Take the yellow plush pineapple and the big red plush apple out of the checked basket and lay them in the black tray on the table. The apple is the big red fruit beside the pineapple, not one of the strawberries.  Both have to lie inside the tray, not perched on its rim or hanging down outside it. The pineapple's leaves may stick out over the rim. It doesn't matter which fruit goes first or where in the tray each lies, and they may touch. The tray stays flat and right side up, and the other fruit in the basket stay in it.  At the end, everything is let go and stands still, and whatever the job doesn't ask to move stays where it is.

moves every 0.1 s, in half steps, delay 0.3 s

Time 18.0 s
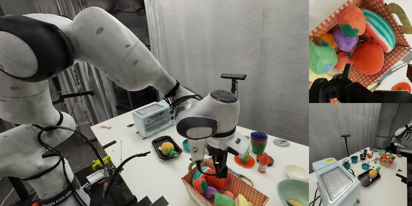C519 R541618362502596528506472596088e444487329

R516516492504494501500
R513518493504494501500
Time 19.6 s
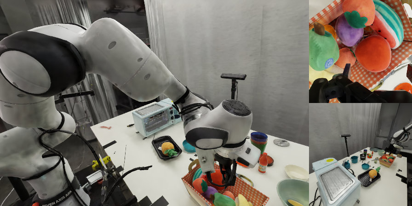C519 R545624361501595531503469595088e450492327

hold
R503512503
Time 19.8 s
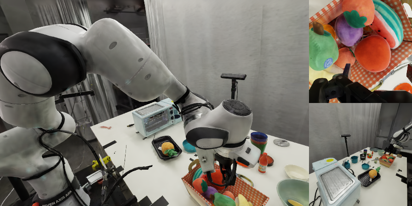C519 R545624361500595531503469595088e450492327

R508526508
R508546515
R509564520
R510572522
R514572523
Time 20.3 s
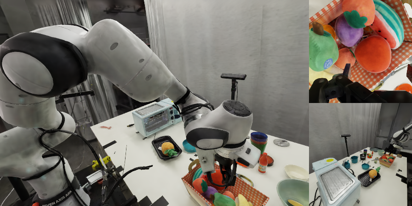C519 R545626361500595531503469595088e451494327

R516562521501504496500
R517554518500506494500
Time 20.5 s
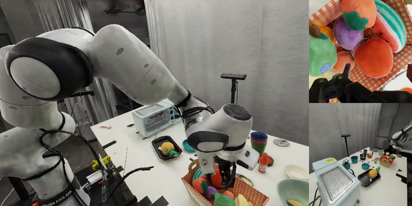C519 R544631363498595531502469595088e453496327

R518542514500506494500
R515534511499506494500
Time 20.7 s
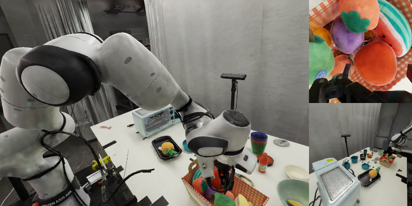C519 R544636364497595531502469595088e455499327

R510524508499506494500
R505516505499506494500
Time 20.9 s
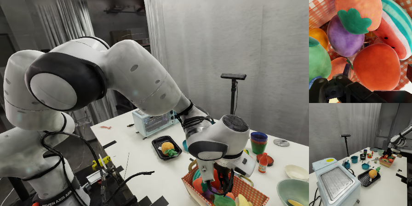C519 R544639366498595531502469595088e457501327

R505508503499506496500
R506504500499506496500
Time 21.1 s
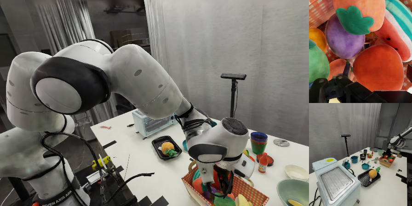C519 R544642366498595531501469595088e458503327

R506502500499506496500
R506502500499506496500
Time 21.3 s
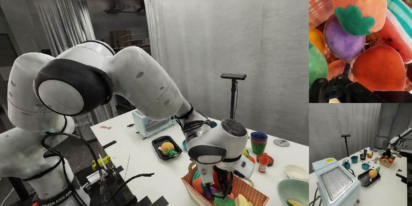C519 R544642366498595531501469595088e458503327

R507502502499506496460
R507502502499506496460
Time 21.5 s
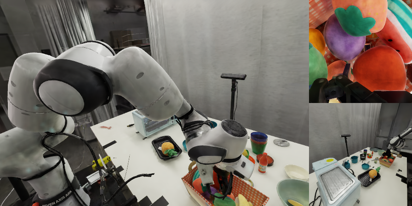C519 R544642366498595531501469595088e458503327

R504502501499506496460
R502502501499506496460
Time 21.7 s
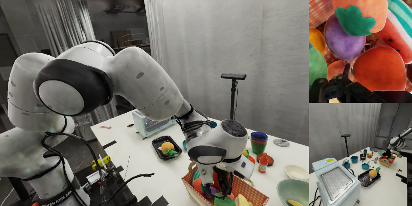C519 R544642366498595531501469595085e458503327

R499502502500504498460
R497502503500502498460
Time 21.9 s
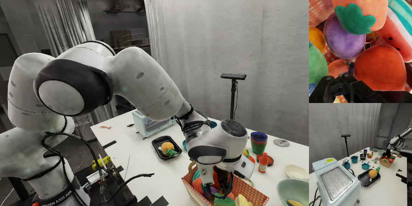C519 R545642366499595531502469595070e458503327

R497500503500500500460
R497500503
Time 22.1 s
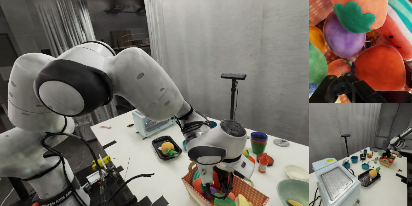C519 R545643366501595531503469595070e458503327

R497498503
R497498503
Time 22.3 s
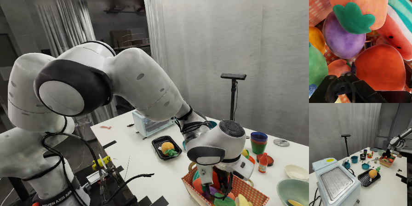C519 R545643366501595531504469595070e458503327

R497498503
R489486499
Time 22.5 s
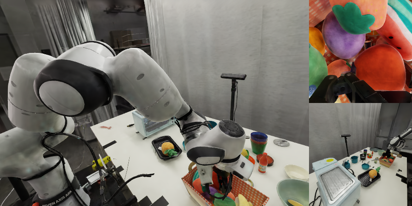C519 R545643366501595531504469595070e458503327

R483472496
R479436489
R474400480
R474366478500502502490
R470344479499504504490
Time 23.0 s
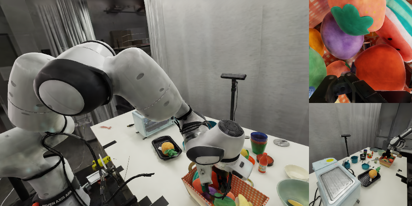C519 R544642367501595531503469595070e457502327

R452354512498514507490
R435370545498520509490
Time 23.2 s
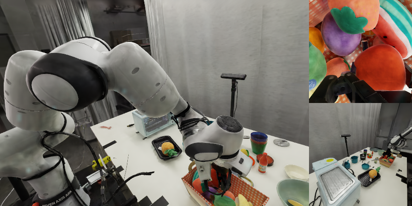C519 R545635366503595530503470595070e454498327

R430414575496526509490
R436450589497530511490
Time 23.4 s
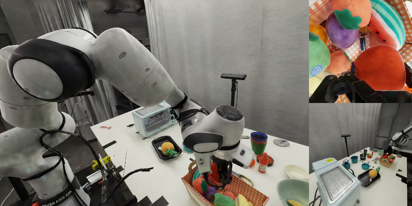C519 R544624365503595530505470595070e449492328

R450476581496528509490
R458488577496530507490
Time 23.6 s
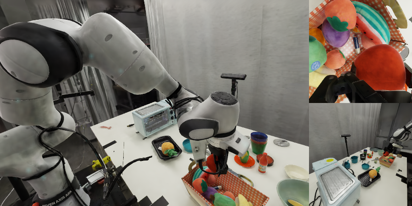C519 R541617370504596529510471595070e445486332

R460494570495530505490
R460494562495530505490
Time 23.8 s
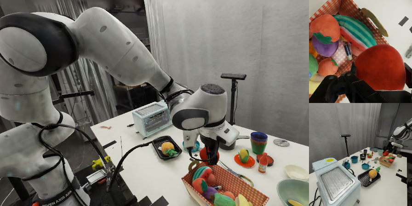C519 R537615378503596527517473595070e442483336

R458494562493530504490
R456492563493530504490
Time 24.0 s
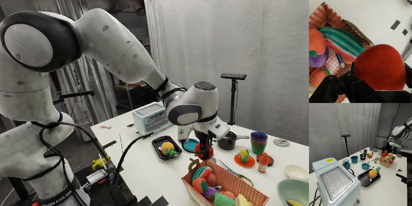C519 R533615386503597525526475593070e441482340

R457490558493530504490
R456490561490530502490
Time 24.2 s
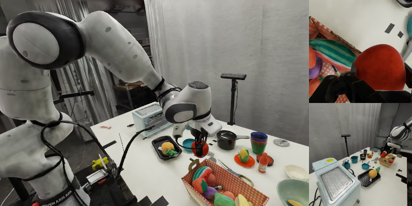C519 R530616392503597524533476591070e440482343

R456490561490530502490
R459492558490528502490
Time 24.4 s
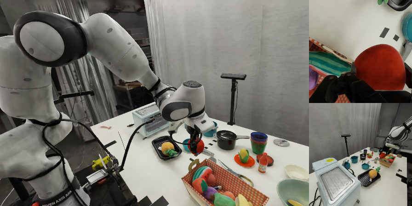C519 R527616398504597523540478589070e439481347

R458492560490528502490
R460492562490530502490
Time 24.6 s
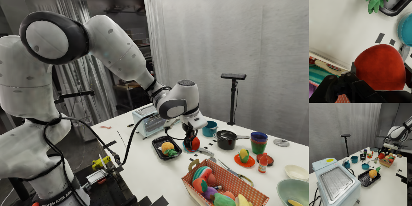C519 R524616403504598521545480587070e439480349

R463492559492528502490
R462492561493528504490
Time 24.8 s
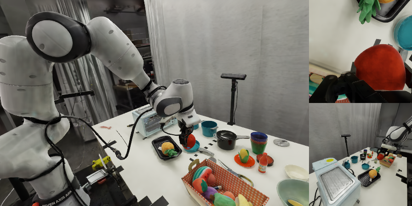C519 R521616409504598519551482584070e437480352

R462494563493530504490
R465494558493528504490
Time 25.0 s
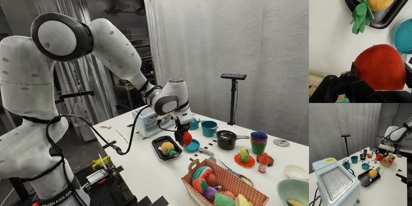C519 R517616415504599517558484580070e437480356

R464494563491528504490
R465492567491530504490
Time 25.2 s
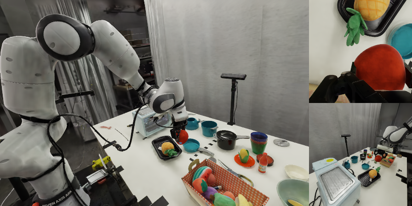C519 R514617420505599515563485576070e436480359

R471492565491528504490
R470494568489528507490
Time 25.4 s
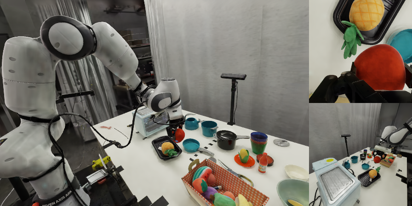C519 R510617426505599514568487572070e435480361

R470496569490530509490
R474500567490528509490
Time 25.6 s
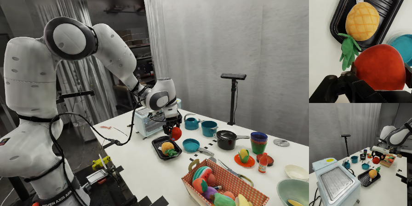C519 R507617432506599512574488567070e434480364

R473504571490528509490
R473506573488530509490
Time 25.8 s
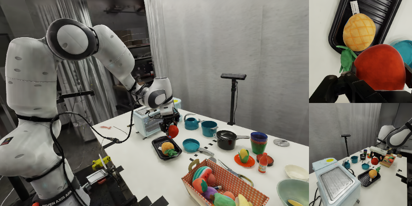C519 R502616439505599510579490560070e432480368

R475508570488528509490
R477516574488528509490
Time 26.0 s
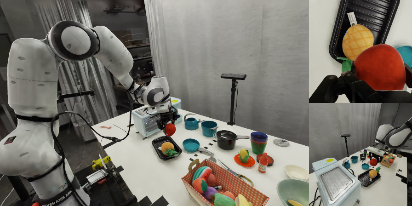C519 R500616443505599509582491556070e432481370

R480524575490528509490
R485528570489526507490
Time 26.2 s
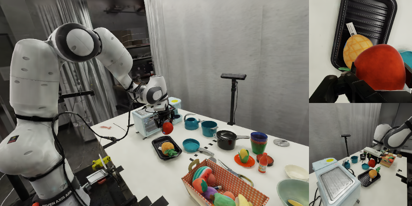C519 R496617449504600507586493550070e432482373

R487546563489522507490
R491558554489518507490
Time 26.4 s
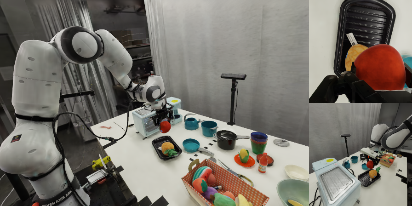C519 R493617455503600505590495544070e432484376

R495562545491514506490
R502552531493510506490
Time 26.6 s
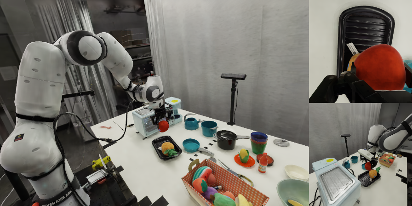C519 R491620460502600504592496538070e433486380

R507546521493506504490
R512540514495504503490
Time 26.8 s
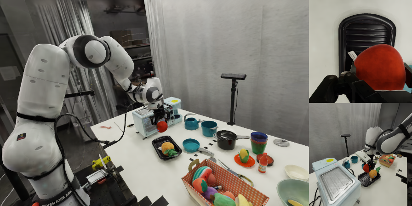C519 R489624464502600503594498535070e434489383

R513536509
R513534509
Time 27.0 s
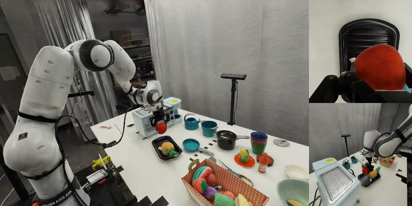C519 R488629466500600502594499533070e436493386

R513530509
R515524509
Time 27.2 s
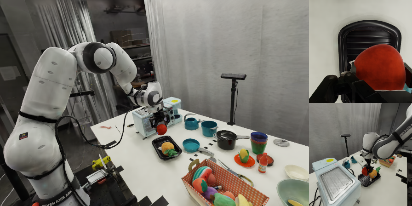C519 R488631466500600501595500533070e436494387

R513522509
R510520508
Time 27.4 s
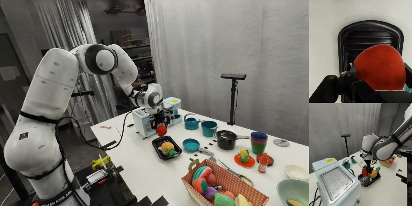C519 R487633466499600500595500532070e437495387

R506520507
R505518505
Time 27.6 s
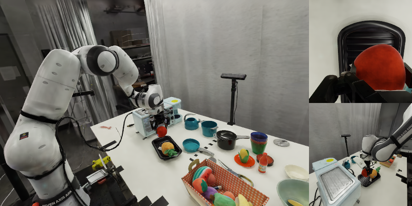C519 R487634466499600500595501532070e437496388

R507514504
R511508503
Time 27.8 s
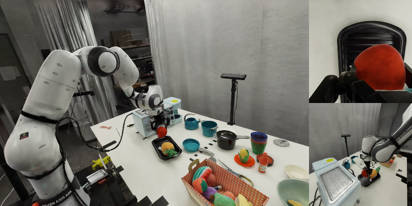C519 R487636467499600500595501532070e438497389

R513506503
R513504503
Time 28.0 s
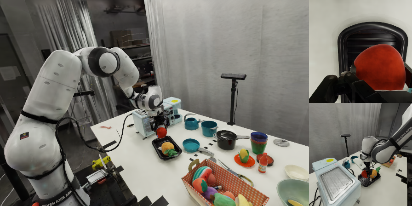C519 R486636467499600500595501532070e438497389

R511504503
R507504504
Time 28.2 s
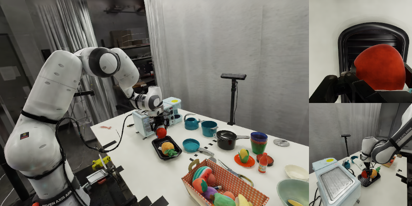C519 R487637467499600500595501532070e438497389

R503502503
hold
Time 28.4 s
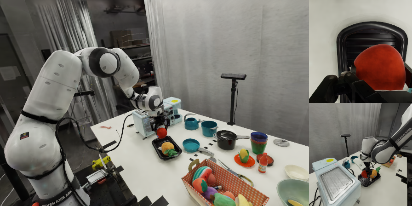C519 R488637467500600500595500532070e438498389

hold
hold
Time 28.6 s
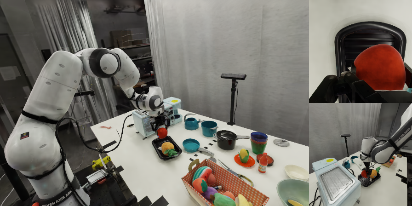C519 R488637467500600500595500532070e438498390

hold
R499498496
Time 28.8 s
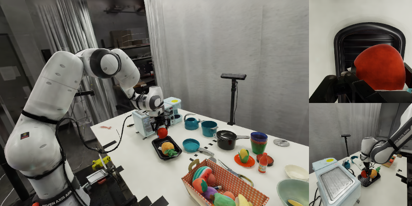C519 R488637467500600500595500532070e438498390

R499498496
R499498496
R497498497
R497498497
R497498497
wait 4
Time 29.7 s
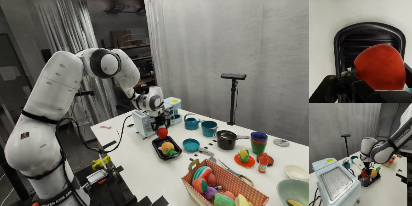C519 R488637467500600500595500532070e438499390

hold
R503508503
R506520509
R506542509
R506562509
R506572507
R507574511
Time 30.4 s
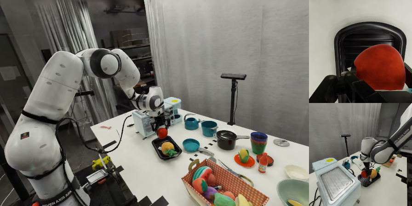C519 R488638467499600500595501532070e439499390

R510564514
R512554515505500495490
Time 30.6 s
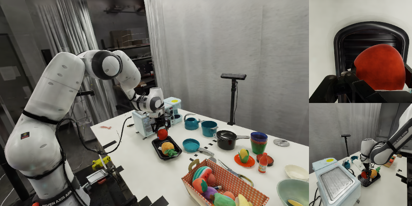C519 R488642466498600498595502532070e440501391

R509540512505500495490
R506530507505500495490
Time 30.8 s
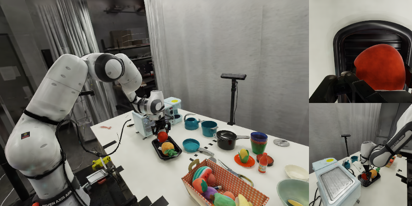C519 R487646466497600498595503532070e441504393

R506520507505500495490
R506516509505500495490
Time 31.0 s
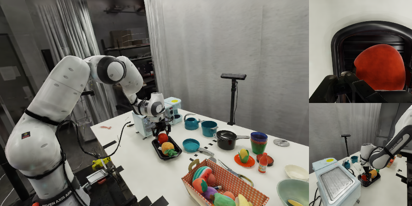C519 R487649466497600498595503532070e441506394

R508512508505500495518
R506510509505500495518
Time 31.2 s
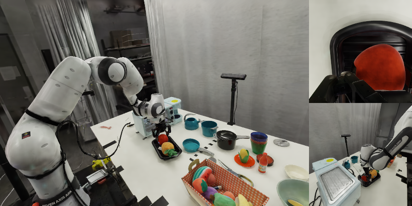C519 R487650466497600498595503532070e441506394

R506510509505500495518
R506510509505500495512
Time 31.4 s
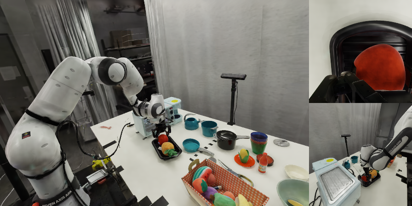C519 R487650466498600498595503532070e441507394

R500500502
R494490493
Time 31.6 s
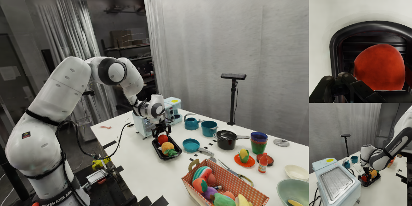C519 R487650466498600498595502532084e441507394

R488458485
R484430477
